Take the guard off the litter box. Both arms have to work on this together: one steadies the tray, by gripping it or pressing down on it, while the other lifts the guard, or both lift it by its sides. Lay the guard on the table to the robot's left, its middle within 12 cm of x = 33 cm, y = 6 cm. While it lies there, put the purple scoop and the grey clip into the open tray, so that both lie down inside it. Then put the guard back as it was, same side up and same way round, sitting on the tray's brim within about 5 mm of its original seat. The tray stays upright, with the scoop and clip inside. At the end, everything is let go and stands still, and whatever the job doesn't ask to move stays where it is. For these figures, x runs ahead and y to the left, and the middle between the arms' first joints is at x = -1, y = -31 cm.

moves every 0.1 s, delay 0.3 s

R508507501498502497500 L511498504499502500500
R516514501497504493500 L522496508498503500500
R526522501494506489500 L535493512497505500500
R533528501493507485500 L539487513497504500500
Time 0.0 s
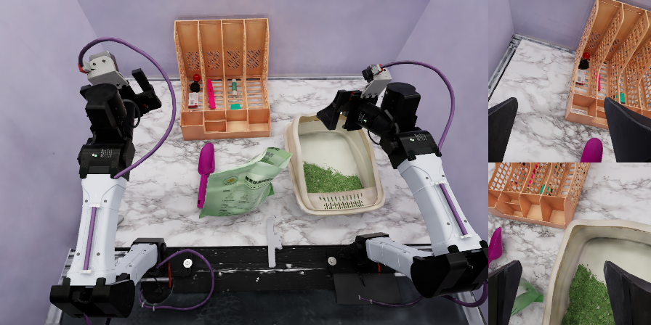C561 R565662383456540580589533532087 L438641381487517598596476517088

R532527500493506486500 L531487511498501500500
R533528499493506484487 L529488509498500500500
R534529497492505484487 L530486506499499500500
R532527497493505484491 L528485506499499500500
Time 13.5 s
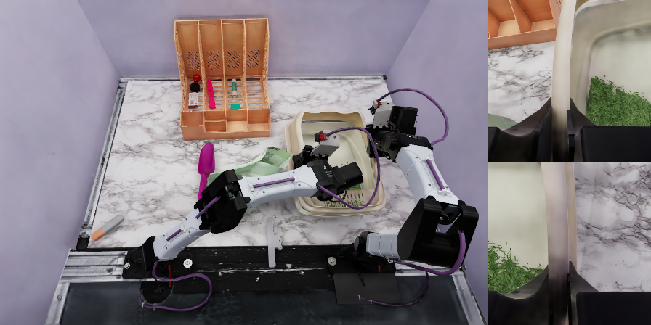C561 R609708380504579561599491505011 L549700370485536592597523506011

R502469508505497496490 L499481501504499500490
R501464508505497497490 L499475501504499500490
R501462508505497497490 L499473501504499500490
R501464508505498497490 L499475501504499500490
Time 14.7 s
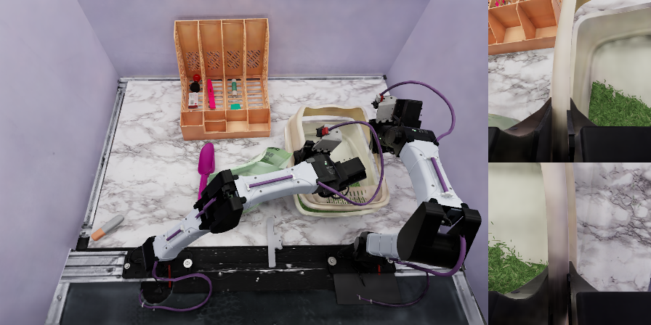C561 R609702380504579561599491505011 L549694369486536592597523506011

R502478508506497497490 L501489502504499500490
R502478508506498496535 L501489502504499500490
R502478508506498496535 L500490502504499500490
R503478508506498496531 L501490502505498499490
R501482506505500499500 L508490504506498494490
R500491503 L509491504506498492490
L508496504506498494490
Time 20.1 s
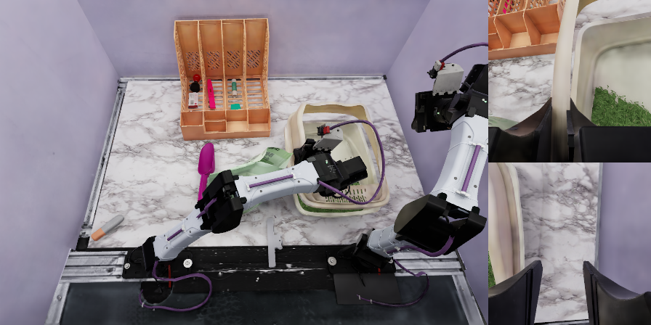C561 R632669377508576564599488501045 L549690370485533593597523508011

R495491501502495499500 L493444506501499482490
R496491501502495499500 L487449505500499484490
R496490501502496499500 L484455504499499486490
R496491501502496499500 L478459506499500487490
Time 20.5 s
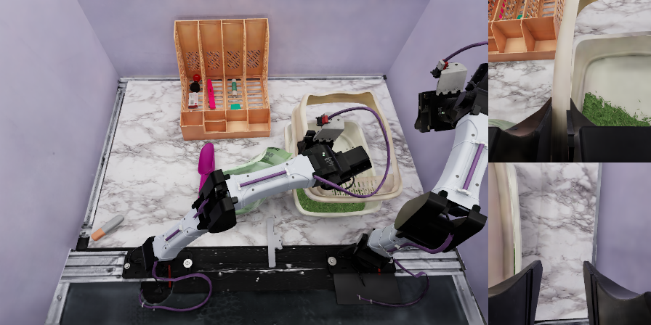C561 R632668376507577564599488503045 L548675371490533594599507508011

R497494501 L475460509499500486490
R498499500 L474464511499501487490
L473467515499501487490
L475473518499502489490
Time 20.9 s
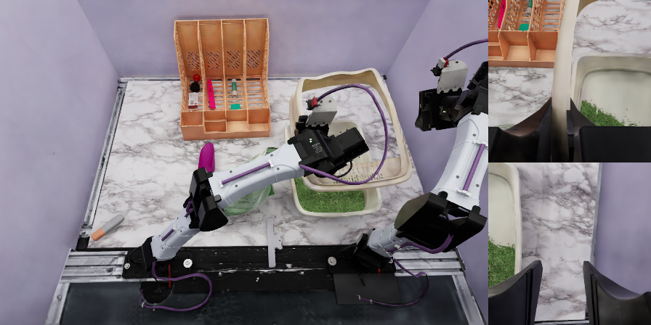C561 R631666377506575566599487506045 L542665371492535593600500509011

L484484515499503491490
L483487516500504492490
L482487516500505492490
L488489514501505492490
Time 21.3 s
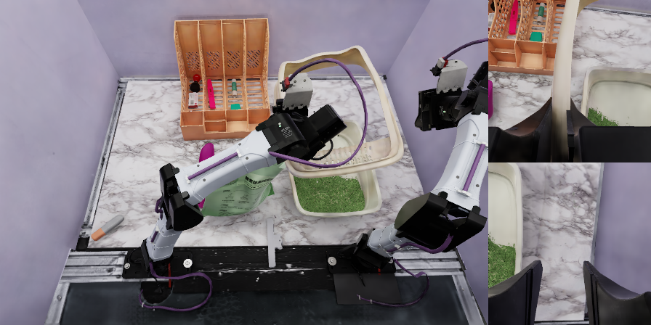C561 R631666377505576565599487507045 L529655375493536593599492511011

R490503498498502502500 L484485516502505492490
R481507495496503503500 L481485516502505492490
R479508494496503503500 L487490514502505493490
R471512489494505504500 L482491515502505494490
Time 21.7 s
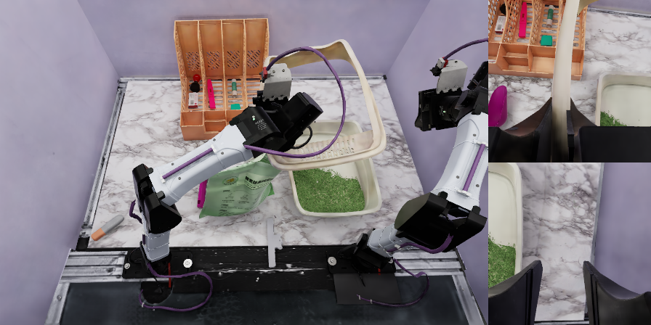C561 R631666377505576565599487507045 L519652378495537593599491509011

R466515483492507504500 L480492515502505495490
R467516482491508504500 L483496514501506496490
R466517480491509504500 L479496515500506498490
R469519478491510504500 L478497515500506498490
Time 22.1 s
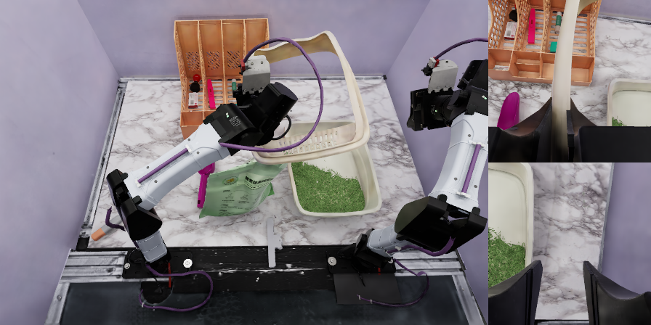C561 R622668376502578563599490508045 L509651380496538593599490508011

R470520478491510504500 L480500514500507499490
R468519477491509503500 L477504513499506501490
R470518477491510503500 L477505512498507501490
R472519477491510502500 L479505512498507501490
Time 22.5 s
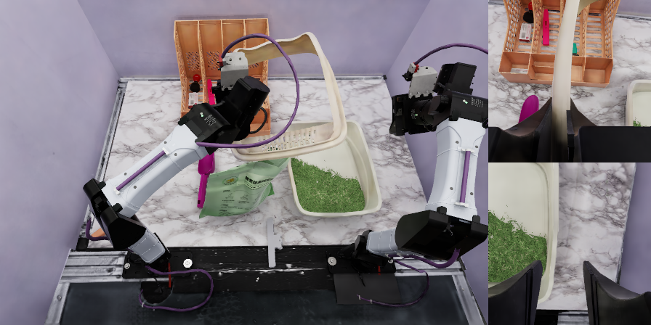C561 R609671371500582557600495507045 L494651382494541591600495508011

R472519475492510502500 L477507512497507501490
R473519474492510501500 L477507511498507501490
R474518475493509501500 L479507511498507501490
R475518474493509501500 L477507512499506500490
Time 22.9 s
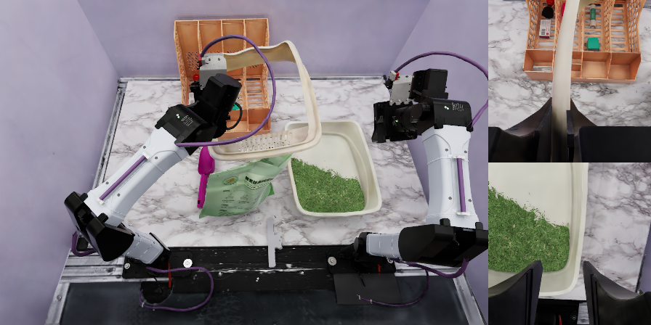C561 R599675367499585552600499505045 L482654382493545589600500508011

R475519474494509501500 L476506514500506499490
R477519475494509500500 L478506514500506498490
R477518474494508500500 L477504516502505497490
R477518474494508500500 L478501518504505496490
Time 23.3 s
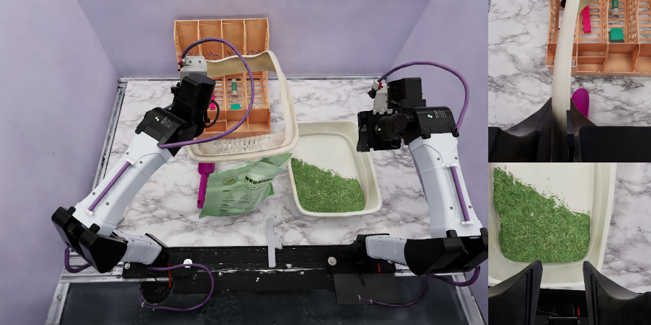C561 R588678361497588548600502504045 L469658382490549586599506508011

R480518475495508499500 L481499520506505495490
R479519473495507499500 L478499521507505495490
R479519472495507500500 L477497523509505495490
R482517474496507500500 L480496523509505495490
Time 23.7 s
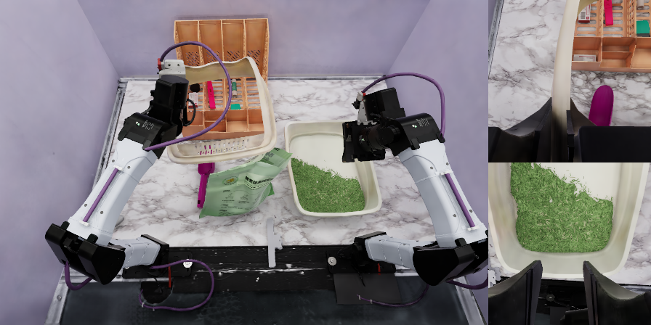C561 R577682353494590543600504504045 L455662382486552584599507512011

R482517473496507500500 L478497523510505495490
R481518472496506499500 L478499524511506495490
R484517474496506499500 L482499523511507496490
R485518473496506498500 L479500522511508497490
